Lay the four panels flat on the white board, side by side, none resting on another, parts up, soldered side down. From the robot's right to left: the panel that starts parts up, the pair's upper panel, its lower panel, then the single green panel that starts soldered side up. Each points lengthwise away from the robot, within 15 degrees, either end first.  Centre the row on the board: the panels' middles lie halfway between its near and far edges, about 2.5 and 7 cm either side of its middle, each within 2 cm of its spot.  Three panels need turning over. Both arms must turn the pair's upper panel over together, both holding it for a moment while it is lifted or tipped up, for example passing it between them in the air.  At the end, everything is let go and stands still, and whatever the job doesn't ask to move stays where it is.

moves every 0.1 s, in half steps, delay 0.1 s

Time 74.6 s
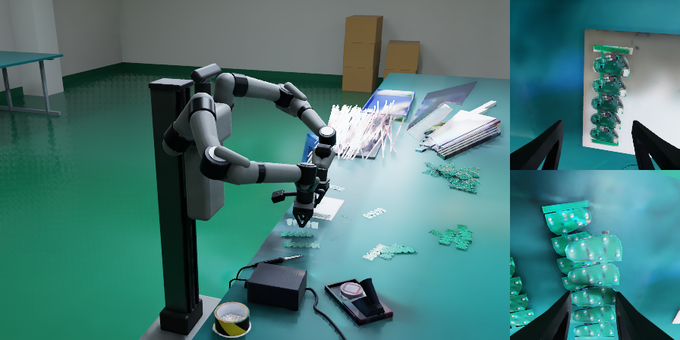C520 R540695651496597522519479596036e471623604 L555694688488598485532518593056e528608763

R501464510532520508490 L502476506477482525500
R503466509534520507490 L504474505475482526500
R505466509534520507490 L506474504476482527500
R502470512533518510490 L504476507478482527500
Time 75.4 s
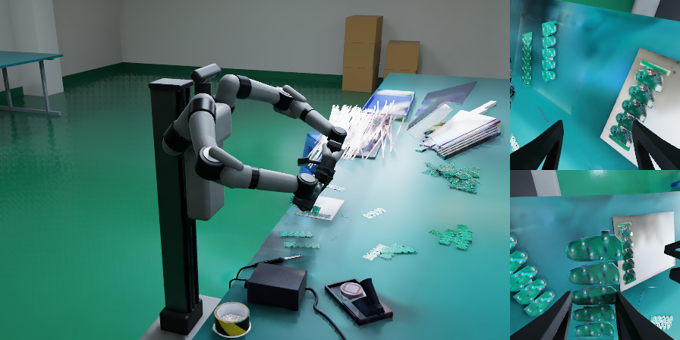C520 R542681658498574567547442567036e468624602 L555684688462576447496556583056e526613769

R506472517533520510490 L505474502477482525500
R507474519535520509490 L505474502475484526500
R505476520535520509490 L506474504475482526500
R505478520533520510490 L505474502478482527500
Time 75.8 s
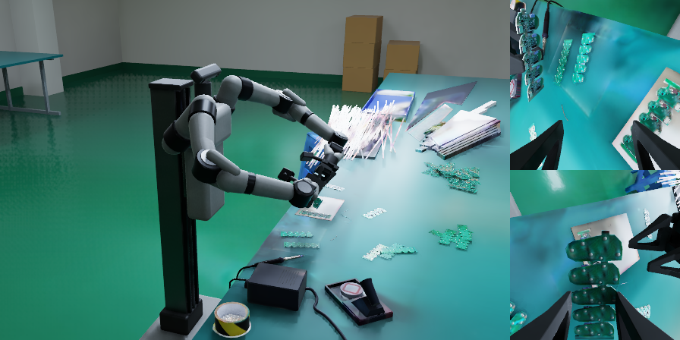C520 R544674662505556583558430543036e466626602 L556678687457557430475567570056e526616771

R505476521533518510490 L504472501478484527500
R504478524536518511490 L504476501477484525500
R505482526536518511490 L500480500478484527500
R505484526534518512490 L501480496478482527500
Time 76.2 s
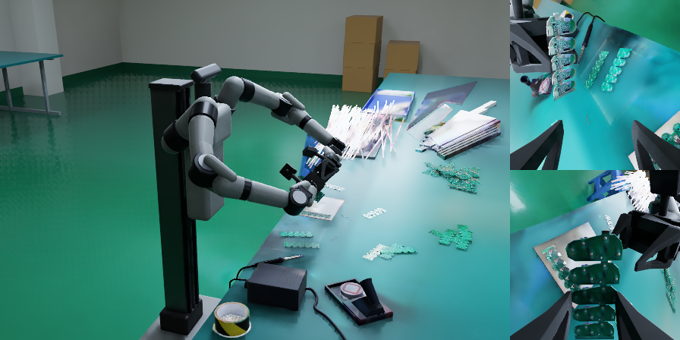C520 R547668666515534593566426517036e464629601 L557672686457535417455572553056e525620772

R505482526534520512490 L503478490478482527500e491528516
R504486524530516509490 L498484488479486524500e492528513
R502492518524512509490 L497498491486488520500
R503494516520510508490 L499496490488490515500
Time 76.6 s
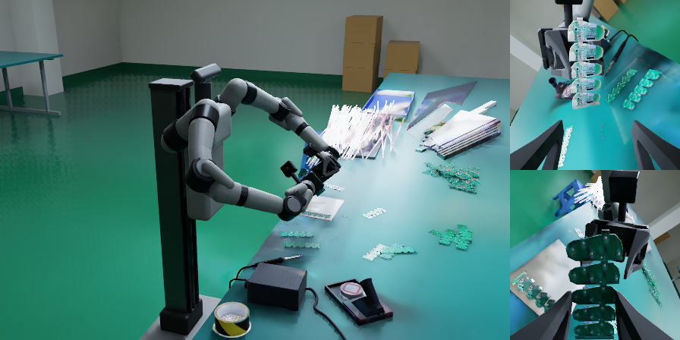C520 R548664670525514596570429492036e461632601 L556668684462513408438570536056e524625774

R501494515515508506490 L499494490491494511500
R502498512512508504490 L501496489493494509500
R500498513512506504490 L498498488494494508500
R500500513513506506490 L495498487494494508500
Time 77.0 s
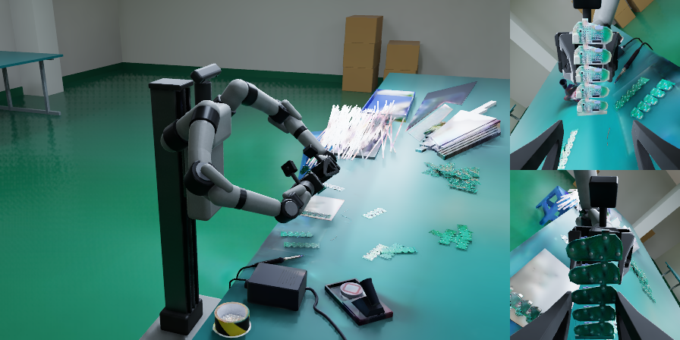C520 R550663672531505595571432481036e461635601 L556667683466504406431567528056e523627775

R499500511510504505490 L498500488496496508500
R497500510506502504490 L498502494
R498500505 L499504496
L501502497
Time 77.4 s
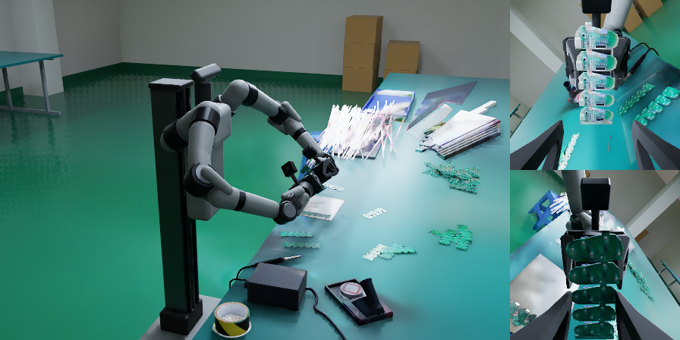C520 R550663674533501594572435475036e460636602 L556667681468500405429566525056e523628775

hold
hold
L496500482
L490498470498500501500
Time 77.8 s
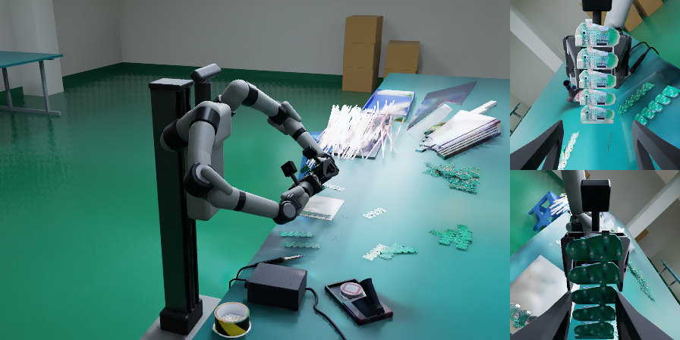C520 R550663674533500594572435475036e460636602 L556667681468501405428565524056e523629774

L489496474
L493498479
L493498481
L493498479
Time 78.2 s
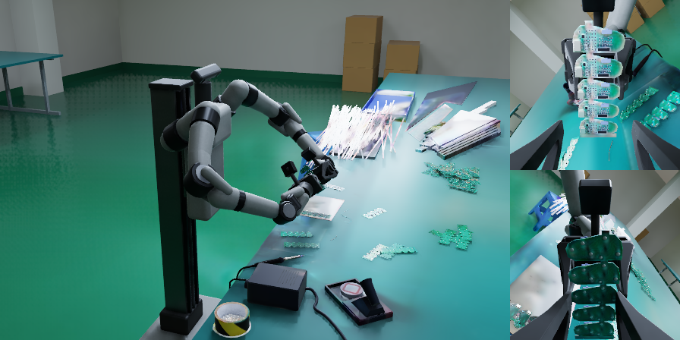C520 R550663674533500594572436475036e460636602 L554667676468499405428565524056e524629773

L494496483
L498496488
L498498488
L495498487
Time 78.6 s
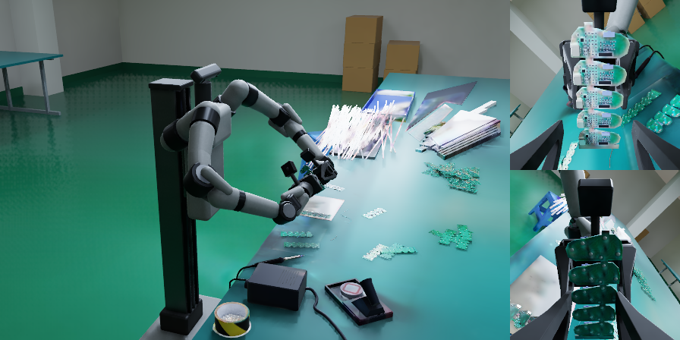C520 R549663674533500594572436475036e460636602 L553667673468499405428565524056e524630772

L495496487
L497498491
L498498494
L499498496500500500460
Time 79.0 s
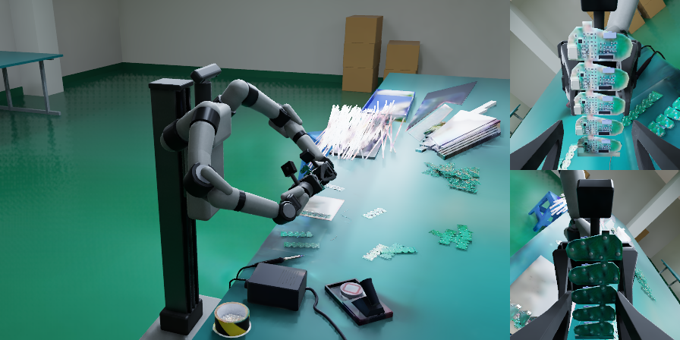C520 R549663674533500594572436475036e460636602 L552667671468499405428565524056e524630772

L499498498500500500460
L501498497500500500460
L502496499500498500465
L501496497500500500465
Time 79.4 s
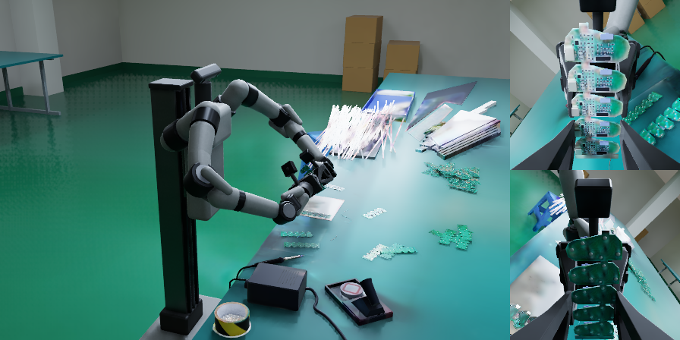C520 R550663674533500594572436475036e460636602 L552667671468499405428565524035e524630772

L502496499500500500465
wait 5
R500498500499500498518
R500498500499500498518
R500496500502500499515
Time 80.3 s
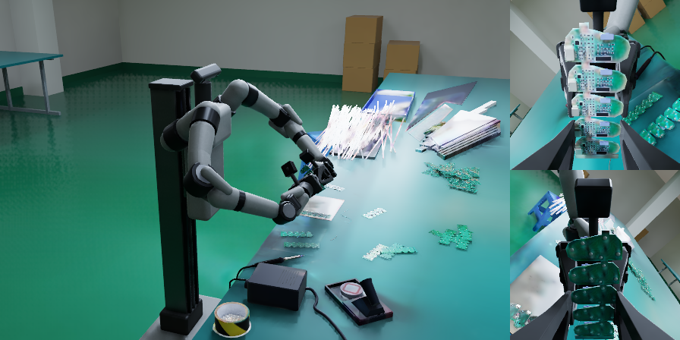C520 R550663674533500594572436475043e460636602 L552667671468499405428565524035e524630772

R502496499
hold
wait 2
R493498479500498500509 L507500519501500497490
R484498461497498499509 L512500536503500497490
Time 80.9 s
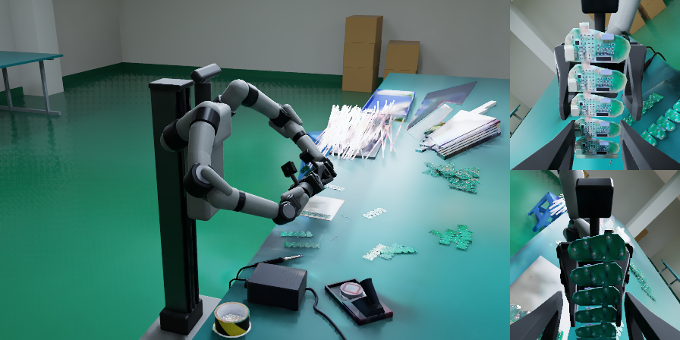C520 R549663674533499595572436475053e460636602 L552667671468499405428565524035e524630772

R484506459482492498505 L513500538513508487490
R488510464468486494500 L514500533522514478490
R493502468464482489500 L511494526522516473490
R494496470466482486500 L510494524522516473490
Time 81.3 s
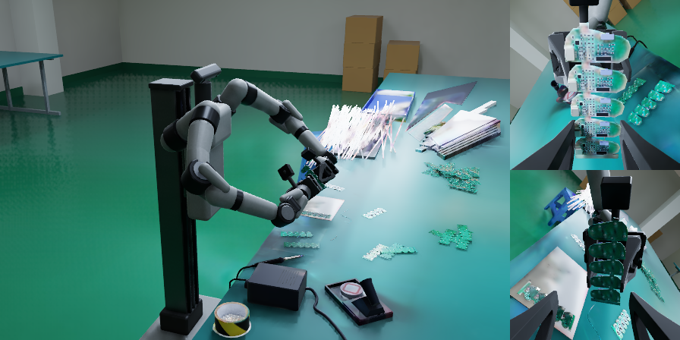C520 R545666668525510596573432488059e459633601 L554668677462513408436568536035e525626773

R490506472465482491500 L511500526522516473490
R488510472465480491500 L512500528522516473490
R492508471464482489500 L511500526522514473490
R493508473464482489500 L511500526524516473490
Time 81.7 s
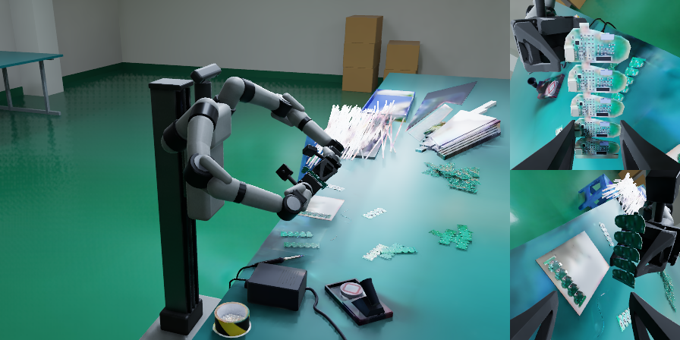C520 R543668663513532594568428515059e461628600 L556670682456535417455571554035e525619772

R492512475465480491500 L515502525525516474490
R493514475465482491500 L514504523524516473490
R493514479464482489500 L512506521522516473490
R491514480464480489500 L511508519523516475490
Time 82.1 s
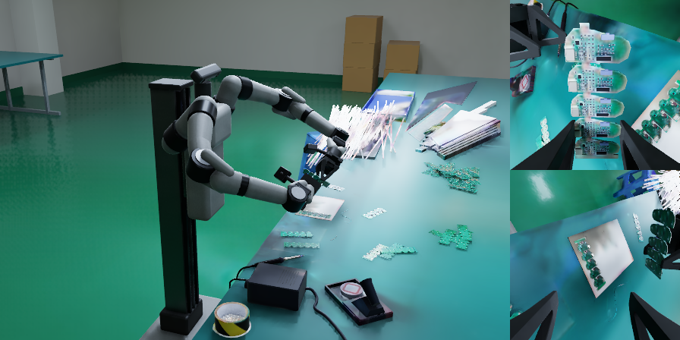C520 R540673658504553584560431541059e463624600 L559672688457558431474566571035e525614771

R493514481465480491500 L510510516523516475490
R495514485467480490500 L510512516522516473490
R495516487466480488500 L509514514522516473490
R495518487464480489500 L508514510525516474490
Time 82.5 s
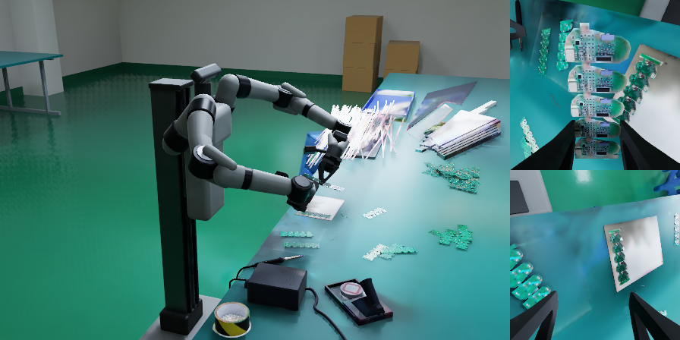C520 R538678655497572569548440564059e464621601 L561675693462576447494555583035e526610770

R497518486465480491500 L509516507525516474490
R497518486467482490500 L508516506523516475490e501496497
R497520491467480490500 L506520504523516475490e502500499
R497522491465480491500 L504522505523516475490
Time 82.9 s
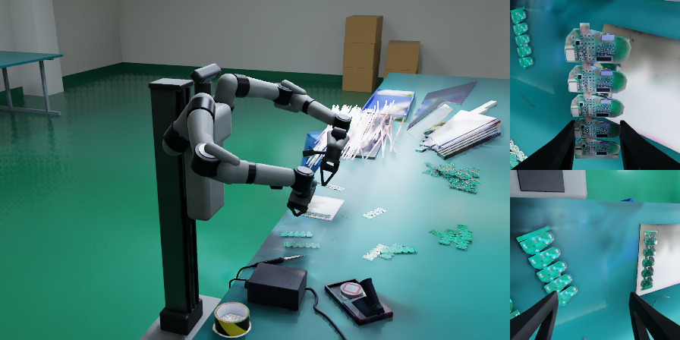C520 R537683652494587550534455583059e466620601 L563679695473590466514538591035e526607769

R501520489465482491500 L503524508523516475490
R499522492465482491500 L501522504523516475490
R497524492465482491500 L505520502525516474490
R498522494465482491500 L503522501525518474490
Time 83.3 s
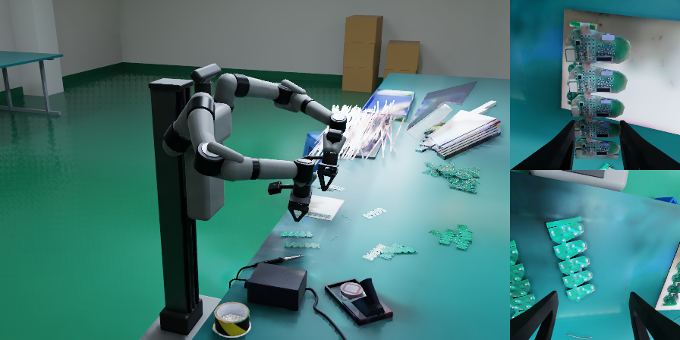C520 R536688650495596526519475595059e468620602 L564684698488598485529518594036e526607768

R502522493467482490500e510512505 L502534499518514479490
R502518495470484491500e510512505 L502542499514510485490
R499516498482490496500 L501534502509506490490
R503518497490498497500 L494532500
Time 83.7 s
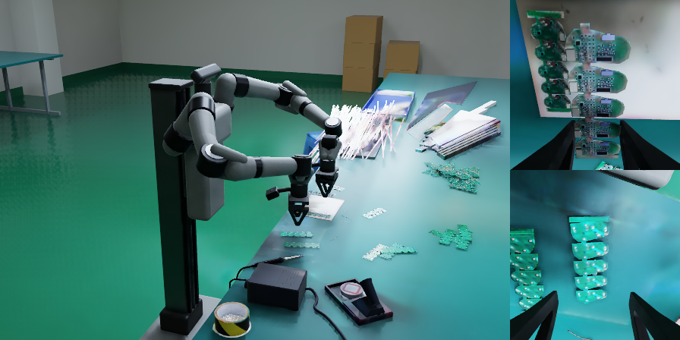C520 R536692649499600505505495600059e469622603 L566690699501600499538500592036e527608766

R501524496 L497526497
R497524499 L494526496
R498518501 L496522493
R500514500 L498518494
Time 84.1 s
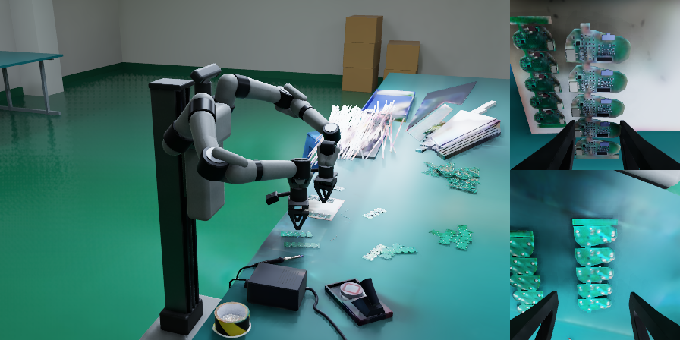C520 R536697648500600501504499600059e470624603 L566696699503600502540497592036e528611765

R503514501 L498516494
R503512501 L497516497
R501512502 L496518495
R502510499 L498514494
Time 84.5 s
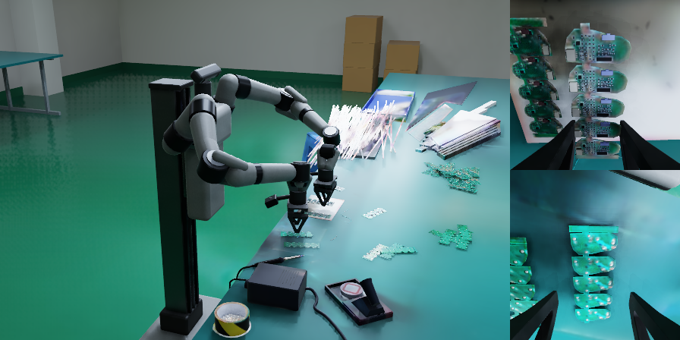C520 R535700649500600501504499600059e470626604 L566699699503600502540497592036e528612765

R502504499 L498508494
L498502494
L498502494
L498502494
L498500494
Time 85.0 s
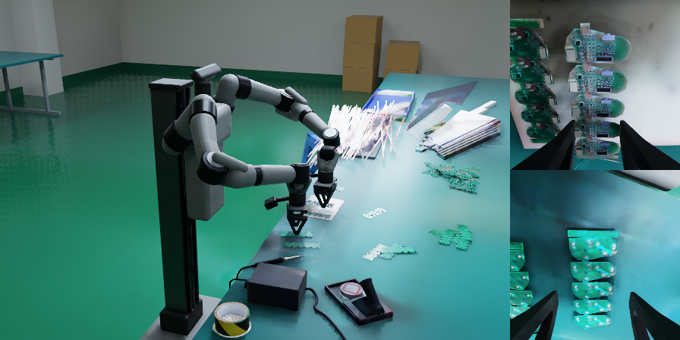C520 R535701649499600501504499600059e470627604 L565700699502600502540498592036e528613765

hold
hold
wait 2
R502504499 L494506502
R501510497498500501500 L491512503500498500490
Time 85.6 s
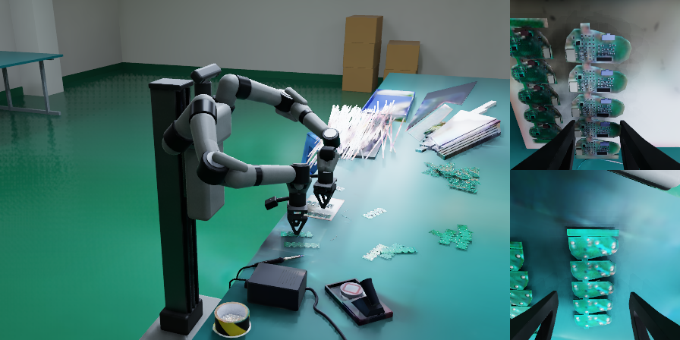C520 R535701649500600501504499600059e470627604 L565701699502600501539499592036e528614765

R498514501 L491514503
R499512503 L494514502
R499510504 L498510501
R499506504 L499506503
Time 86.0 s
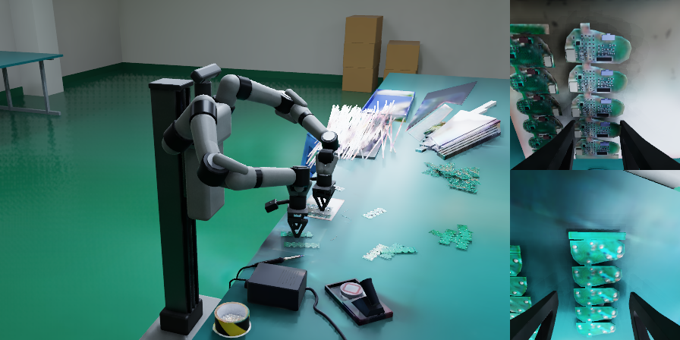C520 R535704648499600500504500600059e470629604 L564703698502600500539499592036e528615765

R499502504500500500460 L501502504500500500514
R499500503500500500460 L501500504500500500509
R499498503500498500460 L499498503500500500507
R498498501500498500465 L499498503
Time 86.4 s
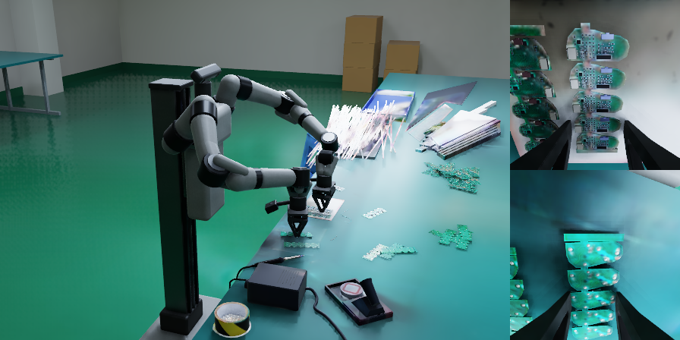C520 R535704648499600500505500600036e470629604 L564704699502600500539499592043e528616765

R499498503500498500465
R498500501500500500465
R499482503503500501490 L500478500
R499468503504502501490 L500460500
R503458508516510505490 L500450500493494509515
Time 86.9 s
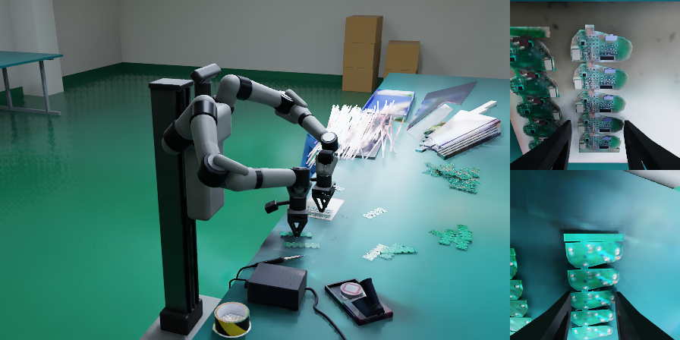C520 R535704649499600501505499600036e470629604 L564703698502600499539500592043e528615765

R506454506528516507490 L502452506485488518515
R512454504532520506490 L503462508478484522508
R508458506532520508490 L500468506477484525500
R506458513534518507490 L497470503476484527500
